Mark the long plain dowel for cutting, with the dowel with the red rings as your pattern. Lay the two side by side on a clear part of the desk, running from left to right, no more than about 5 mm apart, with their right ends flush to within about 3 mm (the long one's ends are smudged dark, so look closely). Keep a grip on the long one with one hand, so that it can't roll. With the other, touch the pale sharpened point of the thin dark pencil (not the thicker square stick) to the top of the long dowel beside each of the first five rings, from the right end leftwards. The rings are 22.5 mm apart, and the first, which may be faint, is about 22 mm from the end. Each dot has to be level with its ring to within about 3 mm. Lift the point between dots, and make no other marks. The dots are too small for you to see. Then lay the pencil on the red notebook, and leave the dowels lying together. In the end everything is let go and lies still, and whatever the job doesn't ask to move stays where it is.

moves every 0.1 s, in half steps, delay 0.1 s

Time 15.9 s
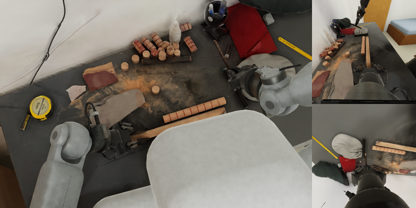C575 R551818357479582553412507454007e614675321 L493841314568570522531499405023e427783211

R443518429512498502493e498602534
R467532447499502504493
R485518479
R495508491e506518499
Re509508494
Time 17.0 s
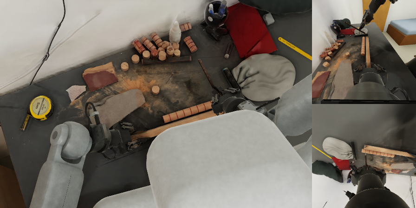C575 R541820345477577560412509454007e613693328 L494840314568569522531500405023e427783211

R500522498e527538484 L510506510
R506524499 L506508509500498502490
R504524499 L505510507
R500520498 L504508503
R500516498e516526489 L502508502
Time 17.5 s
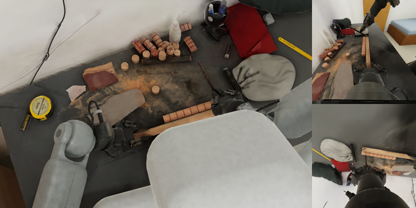C575 R542825345477577560412509454007e616699326 L495841316568570523532500405023e428784213

R498508500e521520485 L500504502
R504504501
hold
hold
hold
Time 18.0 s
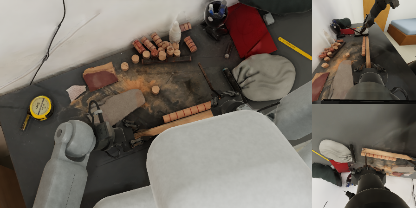C575 R542827345477577560412509454007e617702325 L496842316568570523532500405023e428784213

hold
R500504498
R498508498
R498510500
R498510500e510516492
R500506500e514514490
R504504499
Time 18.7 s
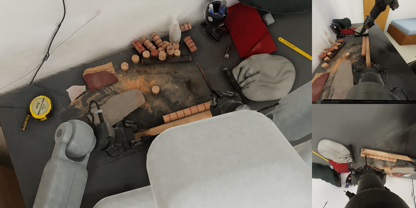C575 R541828345477577560412510454007e618704325 L496842316568570523532500405023e428784213

hold
hold
hold
R500504498
R500506498
R500504498
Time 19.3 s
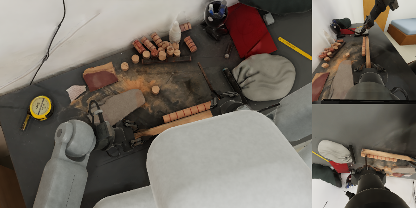C575 R542829345477577560412510454007e618704324 L496842316568570523532500405023e428784213

hold
hold
hold
R498490502
R498480502
R480478497507500505494
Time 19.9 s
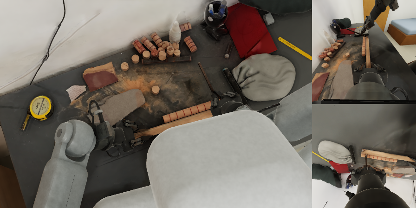C575 R542829345477577560412510454007e618705324 L496842316568570523532500405023e428784213

R465480494514500511494
R468498484509498508494e496546501
R482510485504498503494e508540491
R499506496
R500504498
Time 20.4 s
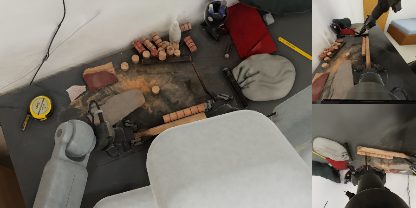C575 R536826344473571565412509454007e618710324 L496842316568570523532500405023e428784213

hold
hold
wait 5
R500504498
R500508498
R500510498
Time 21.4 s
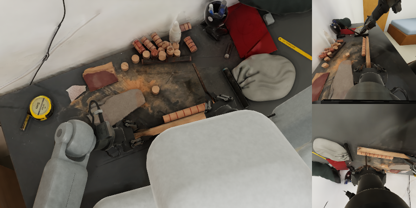C575 R536827344474571566411509455007e618712324 L496842316568570523532500405023e428784213

R500508498e515516484
R498504498e517514485
R504504499
R502502498
hold
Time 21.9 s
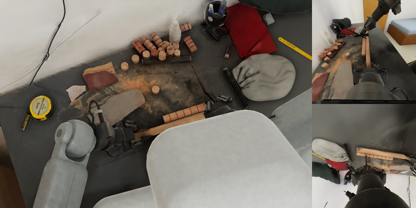C575 R536828344473571566411509455007e619714323 L496842316568570523532500405023e428784213

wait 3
R504498501
R506494503
R506496503
R500498502e512504488
R498504500e510510490
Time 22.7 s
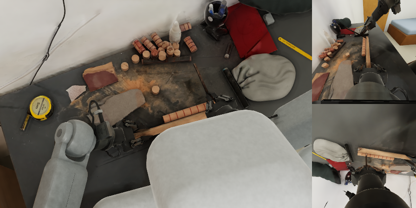C575 R537828344474571565411509455007e621713322 L496842316568570523532500405023e428784213

R498508500
R498506500
R498502500
hold
hold
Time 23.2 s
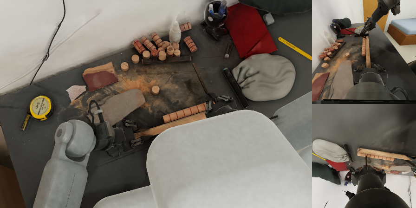C575 R537829344474571566411509455007e622715321 L496842316568570523532500405023e428784213

R500490500
R500482500
R478480496504500503494
R459486493507500505494
R457496488503498505494e479532515
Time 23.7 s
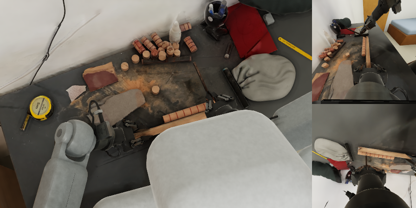C575 R535826344474569568411510456007e621715321 L496842316568570523532500405023e428784213

R471506489e494526501
R490504498
hold
hold
hold
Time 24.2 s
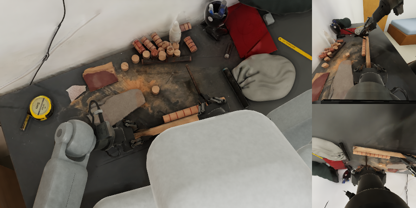C575 R531827343473569567411509455007e619719322 L496842316568570523532500405023e428784213

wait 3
R500506500
R500512498
R500512498
R500510498e508512491
R500504500e510510490
R504504499
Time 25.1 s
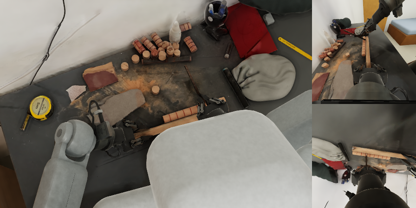C575 R531828343472568567411509455007e618721322 L496842316568570523532500405023e428784213

R502504498
R503504496
R503504496
R502502498
R502502498
R502502498
R502502498
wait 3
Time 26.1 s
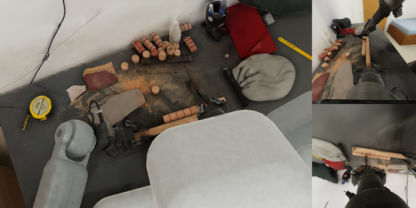C575 R531829343473569567411509455007e619721322 L496842316568570523532500405023e428784213

hold
hold
R500490500
R500480500
R478480498503500505494
R458484495507500505494
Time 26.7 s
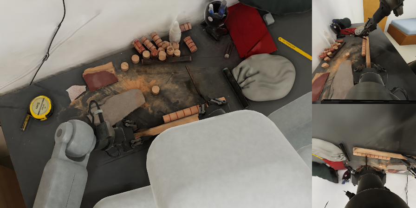C575 R531827343473568568411509456007e619722321 L496842316568570523532500405023e428784213

R457496492505498505494
R471504493e492526501
R488502500e506516491
hold
R497496504
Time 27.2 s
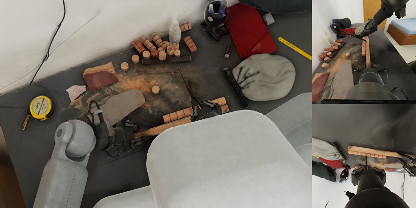C575 R526827341471567569411508455007e616726323 L496842316568570523532500405023e428784213

R497496504
R497496504
R497496504
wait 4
R500504500
R500510498
R500512498
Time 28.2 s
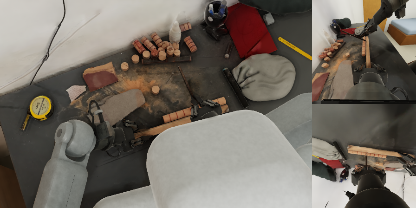C575 R526827342471566569411508455007e617726322 L496842316568570523532500405023e428784213

R499512496
R498506498e505510493
R498504498e508508491
R502504498
R502504498
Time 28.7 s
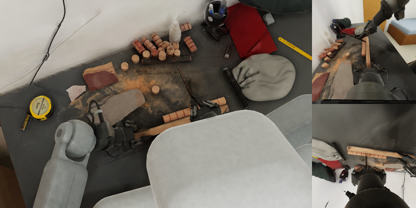C575 R525829341471566569411508455007e617727322 L496842316568570523532500405023e428784213

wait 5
R500504500
hold
hold
hold
hold
R500492498
R500482498
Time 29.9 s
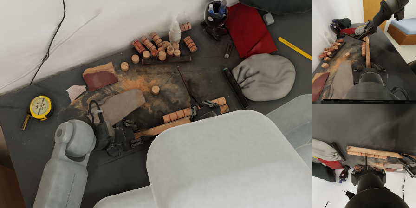C575 R526829342471566569411508455007e616728322 L496842316568570523532500405023e428784213

R483482495
R461484493
R457490492
R469496493
R486498500e501512494
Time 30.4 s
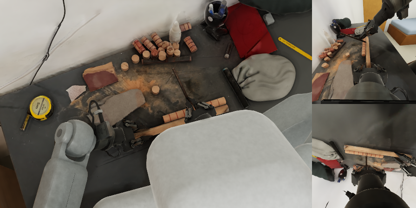C575 R522828340472567569411509455007e613730324 L496842316568570523532500405023e428784213

R493496503e505508493
R497494504
R495494505
R495494505
R495494503
R495494503
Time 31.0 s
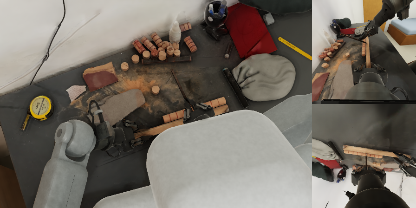C575 R521828339471567569411508455007e613731323 L496842316568570523532500405023e428784213

R498496502
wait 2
R498504502
R498512502
R500514500
R500512498
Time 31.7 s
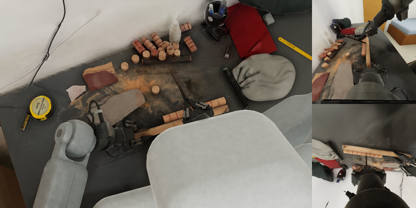C575 R520828340471566569411508455007e613732323 L496842316568570523532500405023e428784213

R500508498
R500506498e505506493
R498504498e505506493
R502504498
R502504498
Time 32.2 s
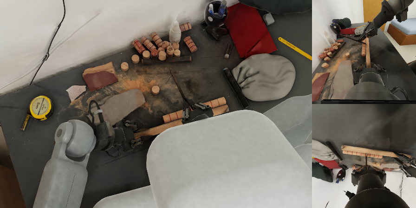C575 R520829340471566569411508455007e613733322 L496842316568570523532500405023e428784213

R502504498
R502504498
R502504498
R502502498
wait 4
R504486501 L500500500500500500523
R504472501 L500500500500500500523
R521456520493506503494 L500500500500500498520
R540452536489512504494 L504494501500500498506
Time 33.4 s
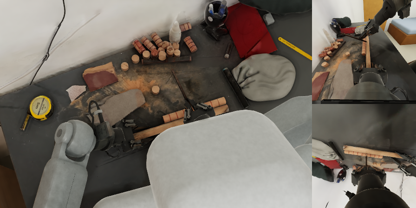C575 R522828339472568567411508455007e616730320 L495843316567570523532500405041e428784213

R573464568486520508494 L502486500
R596486580482524509494 L502476500
R617494596481530507494 L501452504
R620496600481530505494 L499436508
R616494602483530505494 L494420521
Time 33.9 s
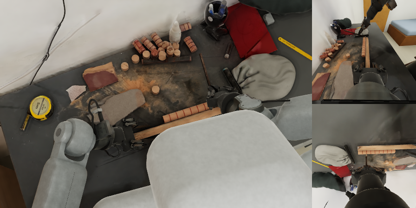C575 R542827351479580556405496470007e633714307 L496837316568570522532499405044e427784213

R617496600483530505494 L491418527
R601496605481520503494 L494436525
R589496615482510497494 L497456520e471490525
R564494635486494489494 L496480510e471490515
R540498645486480485494 L497492504
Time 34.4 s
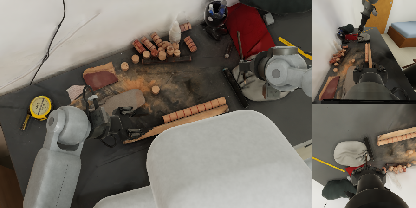C575 R567830371487591539401492486007e639708299 L494822321568570523532499405044e423783219

R523498644486474485494
R519502635487472483494
R514512592492480486494
R509522552497488491494e450486554
R506530509499492496494e470484531 Le485492503
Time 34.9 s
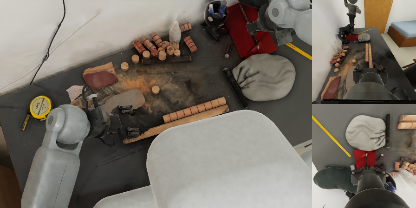C575 R574834396492597524405500468007e627709316 L494822321568570523532500405044e422782220

R510524502 Le483492503
R500512502
R497506504
R495500505502500500524e488486512
R495498505502500500524e488482512
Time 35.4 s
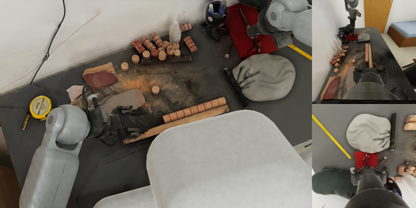C575 R576839395493597523406501467008e623707320 L494822321568570523532500405044e420781220

R495494507502498500520
R496494510502498500506
R499480508
R497468504
R498436500
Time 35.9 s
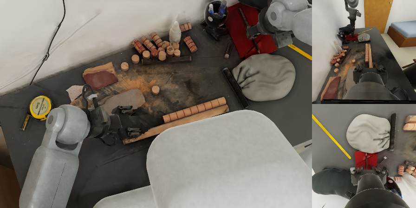C575 R576838395493597523406501466029e623704320 L494822321568570523532500405044e420781220

R497414495e523452474
R496400499e524446470
R500400498 Le489494502
R498424500 Le489494502
R496450501
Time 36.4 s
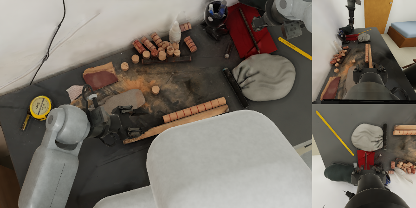C575 R577817394493597523406501466029e628696314 L494822321568570523532500405044e419781220

R496476501e498474498
R495488503e493478505
R498494502
R496496501
R496498499
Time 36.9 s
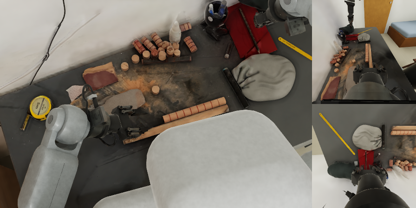C575 R577814394493597524406501467029e629693312 L494822321568570523532500405044e418781221

R496498499
R496498501
hold
hold
hold
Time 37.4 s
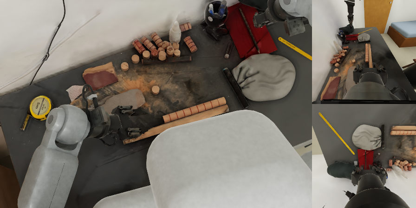C575 R577814394492597524406501466029e629693313 L494822321568570523532500405044e418780221

hold
hold
hold
hold
hold
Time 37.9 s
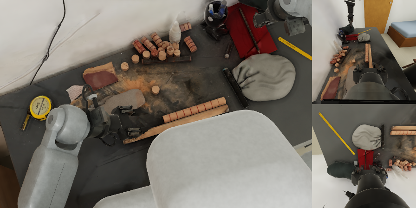C575 R577814394492597524406501466029e629693313 L494822321568570523532500405044e418780221

hold
hold
hold
hold
hold
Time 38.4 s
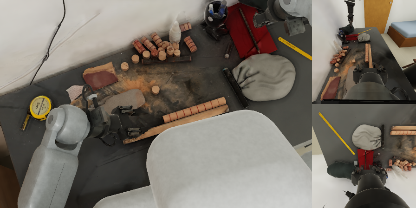C575 R577814394492597524406501466029e629693313 L494822321568570523532500405044e418780221

done
